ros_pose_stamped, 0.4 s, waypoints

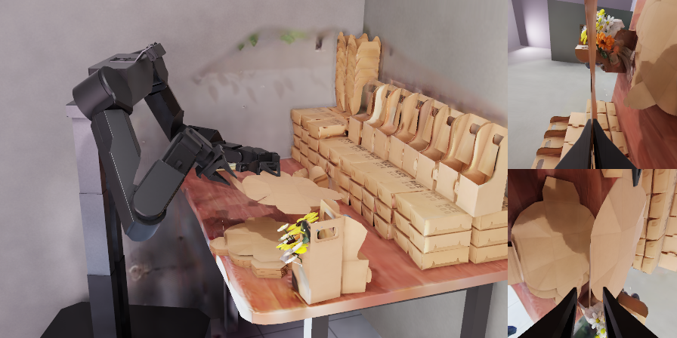R 328 -103 214, 68 21 -70, 68 17 71, 26. L 454 62 166, 47 -88 0, -10 -5 -99, 2. Camera 563 -1705 835, -10 93 -34, 99 10 0
right_pose: {position: {x: 0.3285, y: -0.1031, z: 0.2142}, orientation: {x: 0.562, y: 0.731, z: 0.317, w: 0.222}}
right_gripper: {position: 0.0261}
left_pose: {position: {x: 0.4543, y: 0.0623, z: 0.1663}, orientation: {x: -0.209, y: 0.675, z: -0.695, w: 0.131}}
left_gripper: {position: 0.0015}

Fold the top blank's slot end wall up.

right_pose: {position: {x: 0.3420, y: -0.0977, z: 0.2002}, orientation: {x: 0.564, y: 0.733, z: 0.313, w: 0.218}}
right_gripper: {position: 0.0144}
left_pose: {position: {x: 0.4546, y: 0.0623, z: 0.1672}, orientation: {x: -0.208, y: 0.674, z: -0.696, w: 0.132}}
left_gripper: {position: 0.0000}
